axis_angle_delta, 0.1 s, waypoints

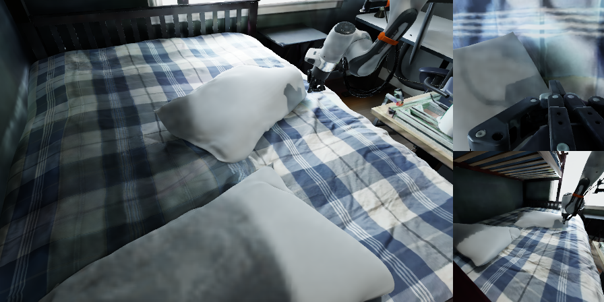R 363 -476 130, -8 -36 -93, 4 93 -37, 0. Camera 1167 383 749, -30 -68 -67, -92 39 1

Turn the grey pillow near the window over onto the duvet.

position: 0.1 -0.3 0.0; rotation: 0.07 -0.22 0.97 0.6
